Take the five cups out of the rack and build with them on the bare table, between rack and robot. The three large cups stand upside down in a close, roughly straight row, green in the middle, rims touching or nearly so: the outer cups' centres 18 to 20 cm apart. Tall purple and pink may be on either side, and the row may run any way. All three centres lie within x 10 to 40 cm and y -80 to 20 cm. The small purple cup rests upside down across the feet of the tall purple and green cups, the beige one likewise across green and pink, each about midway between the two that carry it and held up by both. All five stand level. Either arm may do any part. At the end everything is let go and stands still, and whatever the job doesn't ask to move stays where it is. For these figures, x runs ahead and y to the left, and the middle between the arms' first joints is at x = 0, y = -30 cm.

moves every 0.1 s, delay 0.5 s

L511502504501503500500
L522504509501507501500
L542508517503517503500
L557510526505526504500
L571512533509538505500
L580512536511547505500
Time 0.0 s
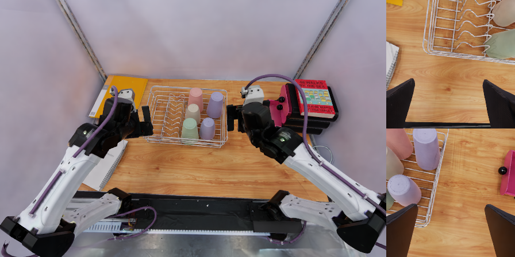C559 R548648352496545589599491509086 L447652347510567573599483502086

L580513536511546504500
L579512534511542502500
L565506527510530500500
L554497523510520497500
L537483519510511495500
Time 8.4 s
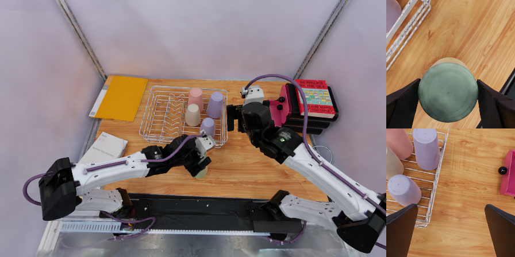C559 R548648352496545589599491509086 L509684328566567534548497412068

L501512500
L502513500
L502512501
L502512501
L502510501
L502507501
L502505501
L502505500
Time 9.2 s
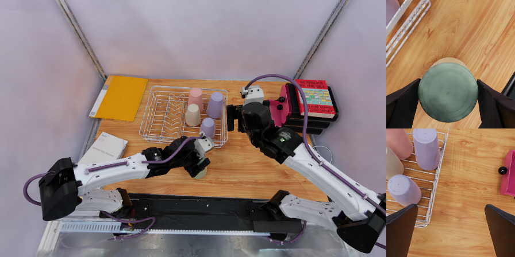C559 R548648352496545589599491509086 L509686328567566534548497412068

L501505500
L501506500
L500505500
L500503500
hold
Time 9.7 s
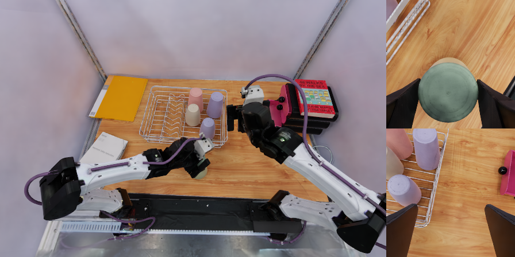C559 R548648352496545589599491509086 L509688328567566534548497412068

hold
L500501500499499500518
L500501500499500500518
L500501500499500500517
hold
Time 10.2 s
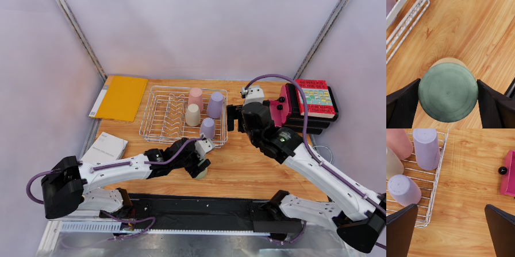C559 R548648352496545589599491509086 L509689328567566534548497412068

hold
hold
hold
hold
hold
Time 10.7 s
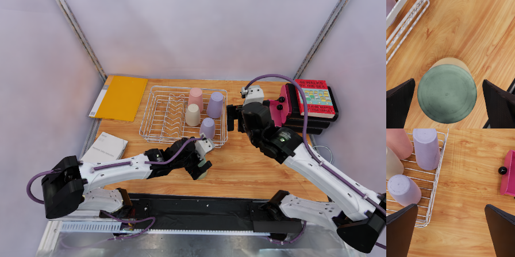C559 R548648352496545589599491509086 L509689328567566534548497412085

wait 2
L499491499
L498482499
L498465499500500501500
L499447500
L499441508501499499500
L496445513501498499500
L491463529501495500500
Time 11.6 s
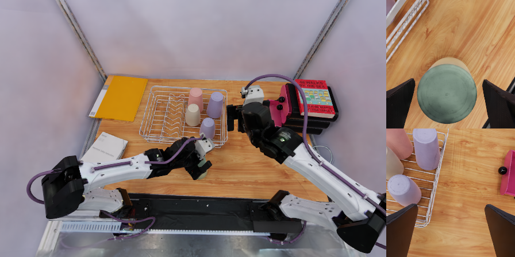C559 R548648352496545589599491509086 L509689328567567533548496412085

L489478541501494501500
L489487558502490501500
L491491569503488501500
L493488575504485499500
L495483578506484497500
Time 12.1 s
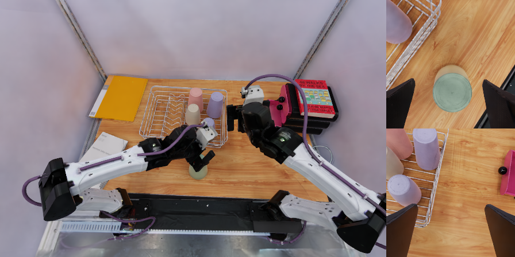C559 R548648352496545589599491509086 L511672332568564536550495414085

L497480581508483496500
L498479583509482495500
L497482585509482495500
L496485586508481495500
L495489582507484496500
